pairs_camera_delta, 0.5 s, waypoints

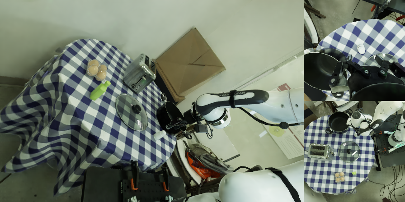R 108 158 861, -73 53 43, -59 -17 -79, 88. Camera 493, 73 -53 -43

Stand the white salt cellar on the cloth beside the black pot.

position x=+3 y=-2 z=-4 rotation rx=+0.1 ry=+0.3 rz=+0.3 grip=-1
